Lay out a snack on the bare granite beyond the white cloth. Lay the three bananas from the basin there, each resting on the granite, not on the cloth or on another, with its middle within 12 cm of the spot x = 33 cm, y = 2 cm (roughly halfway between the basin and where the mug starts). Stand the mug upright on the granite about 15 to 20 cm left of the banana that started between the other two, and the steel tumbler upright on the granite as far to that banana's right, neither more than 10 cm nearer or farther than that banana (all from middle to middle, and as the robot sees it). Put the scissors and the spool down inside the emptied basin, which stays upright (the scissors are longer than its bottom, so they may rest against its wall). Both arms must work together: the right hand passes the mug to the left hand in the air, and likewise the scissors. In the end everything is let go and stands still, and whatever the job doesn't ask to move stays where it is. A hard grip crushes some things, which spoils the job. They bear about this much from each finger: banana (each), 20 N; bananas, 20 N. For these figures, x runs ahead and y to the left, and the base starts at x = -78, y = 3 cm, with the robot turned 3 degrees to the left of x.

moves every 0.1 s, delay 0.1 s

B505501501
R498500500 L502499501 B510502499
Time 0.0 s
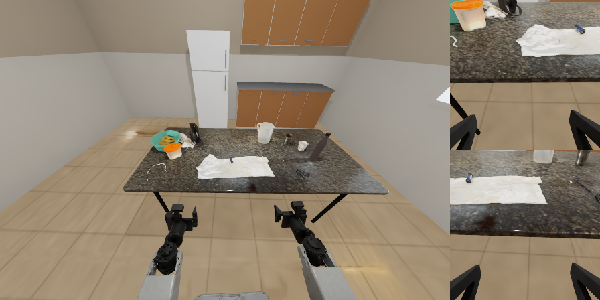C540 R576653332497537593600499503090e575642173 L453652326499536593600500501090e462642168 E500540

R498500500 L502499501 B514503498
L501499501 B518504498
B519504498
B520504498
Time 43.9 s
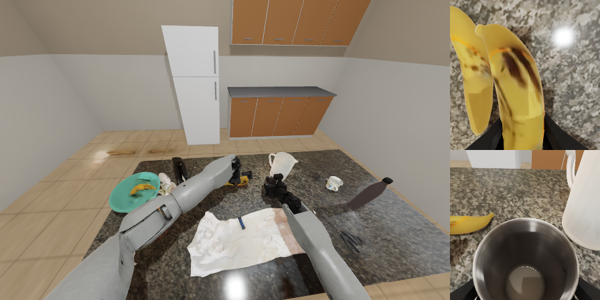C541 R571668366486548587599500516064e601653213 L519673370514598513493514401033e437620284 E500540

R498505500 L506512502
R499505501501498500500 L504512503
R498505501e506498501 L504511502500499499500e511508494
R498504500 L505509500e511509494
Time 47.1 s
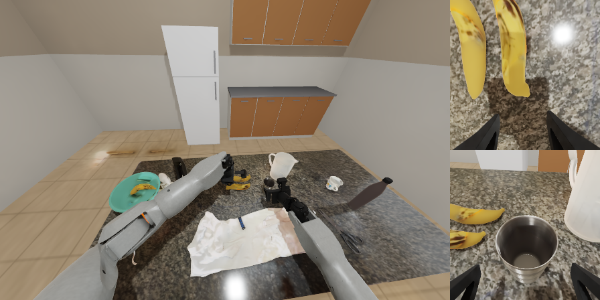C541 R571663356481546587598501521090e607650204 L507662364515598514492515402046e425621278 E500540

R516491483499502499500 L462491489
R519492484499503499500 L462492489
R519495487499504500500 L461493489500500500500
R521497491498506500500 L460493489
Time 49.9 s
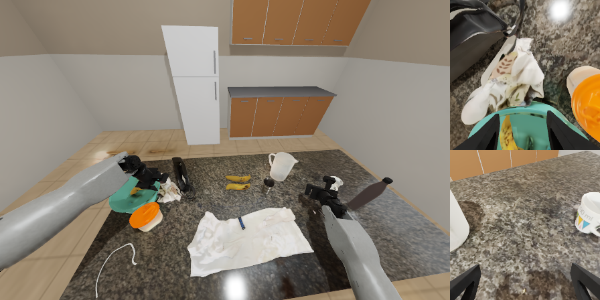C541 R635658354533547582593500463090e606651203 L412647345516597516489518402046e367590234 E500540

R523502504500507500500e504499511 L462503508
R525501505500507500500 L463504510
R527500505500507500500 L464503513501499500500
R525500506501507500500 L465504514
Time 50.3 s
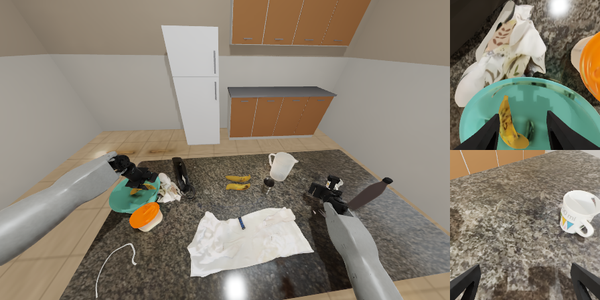C541 R644660356540548578589500454090e606651207 L398650348516597516489517402046e367589234 E500540

R524501506501507500500 L467502517e506508508
R524502506500507500500 L468503520e508511512
R524502505500507500500 L473506519
R524501505501507500500 L472508518500501500500
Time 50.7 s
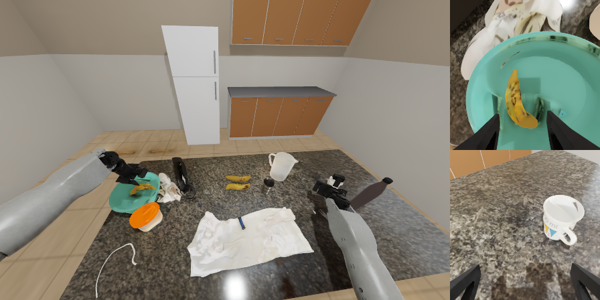C541 R654661359548548574584500446090e606651213 L383650355516597518490520402046e368591237 E500540

R524502505501507500500 L472505520
R522502505500507500500 L473502520
R515500504500504500500 L483500513
R512499503500503500500 L487500511
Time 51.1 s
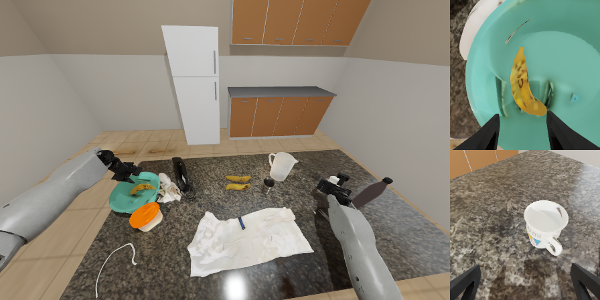C541 R662662361554548570579500439090e605651218 L372652361516597518489520403046e372593243 E500540

R512500502500504500500 L486502510
R513501502500504500500 L488501511
R510500502501503499500 L489500509
R508499502 L492500507
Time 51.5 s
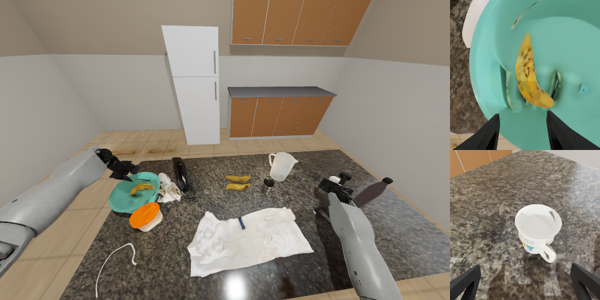C541 R666662362556548567577500436090e605651222 L367653364516597518489520403046e374594247 E500540

R507500501500502500500 L492500505
R507500500 L494500504
R507498501500502500500 L493500504
R506500501 L493500505
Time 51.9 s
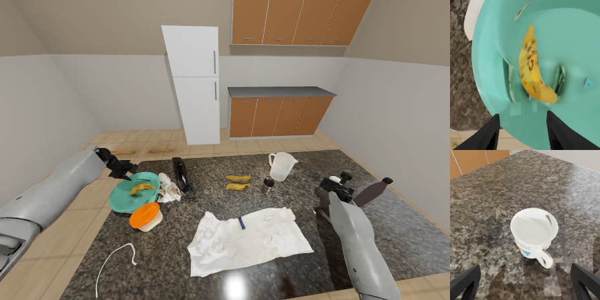C541 R668663362558547567575500434090e605651223 L365654365516597518489520403046e375595249 E500540

R505501500500502500500 L494500504
R504500500 L497499503
R503498500
hold
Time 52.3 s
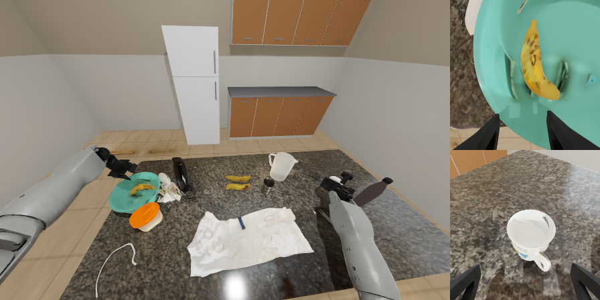C541 R670663363559547566574501433090e605651224 L363654367516597518489520403046e376595251 E500540

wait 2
R504501501 L501504497501493500500
R507503503 L502509493501486500500
R511505507499501499500 L502516489500482500500
R514505509 L500519486498482500500
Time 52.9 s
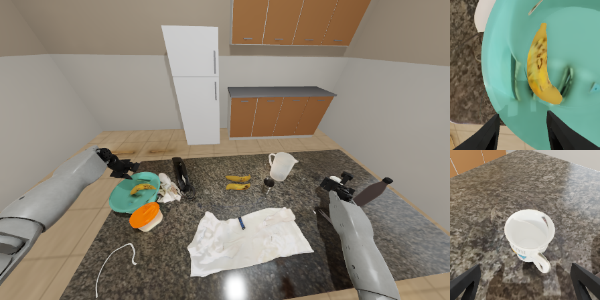C541 R671664363559548565574501432090e606650226 L364655367514597522501522402046e376596249 E500540

R518504512 L501524490499486500500
R519505514 L502529493500489500500
R517506514 L504533499500494500500
R514505513 L504535502
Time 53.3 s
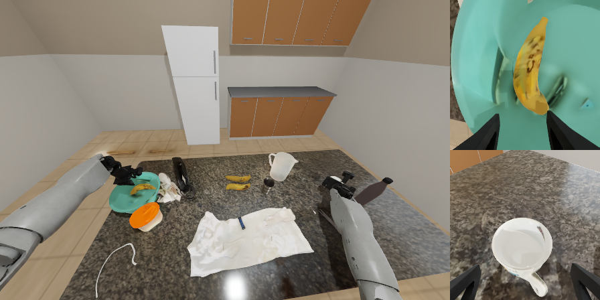C541 R678667367560548564573500431090e608648230 L364665364509597523519521404046e375599245 E500540

R511503512 L507532506
R507501508 L505520504
R506500506 L503513504
R505501506 L502512505
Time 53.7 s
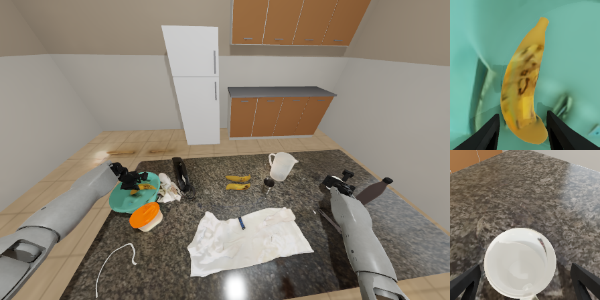C541 R682669371560548564573500431090e610647235 L366677365510597522520519404046e379603248 E500540

R505502506 L500511505
R505501506 L501511504
R504500505 L503509504
R503499504 L502507503
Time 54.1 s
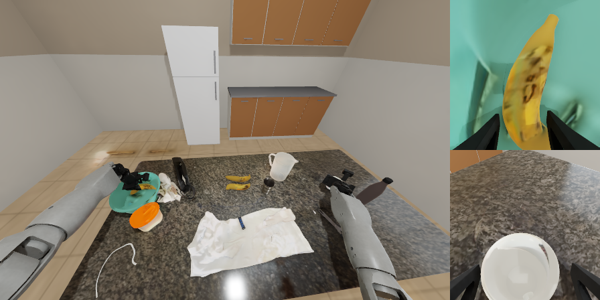C541 R684670373560548564573500431090e611646237 L366680366509597523520520404046e381605250 E500540

R503499503 L501507503
R503500504 L500507502
R503500504 L501507502
R502500503 L501504502
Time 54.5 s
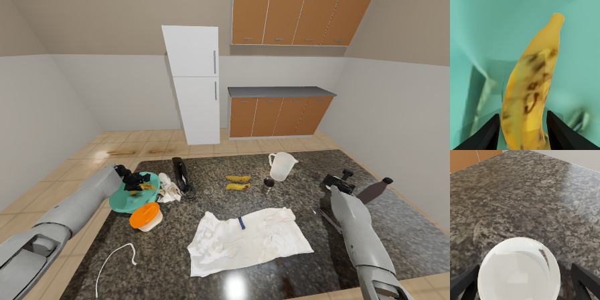C541 R685670374560548564573500431090e612645238 L366683367510597523520521404046e383606251 E500540

R500499502500500499495 L501502501500500500495
R500499501500500499495 L500499501500500500495
R499499501500500500494 L500499501500500500494
R500500501500500500494 L499499501500500500494
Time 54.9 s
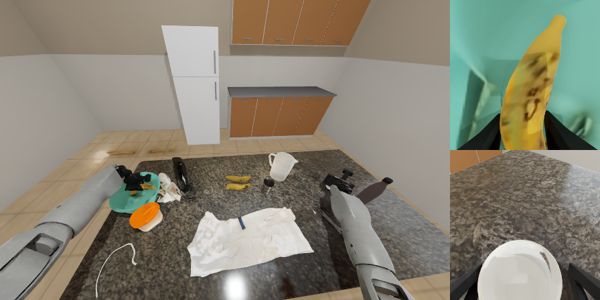C541 R685670375561547564573500431084e612645239 L366684368510597523520520404040e384607252 E500540

R499500501500500500494 L500500501500500500494
R500500500500500500494 L500500500500500500494
R500500500500500500494 L500500500500500500494
R500500499500500500494 L500500500500500500495
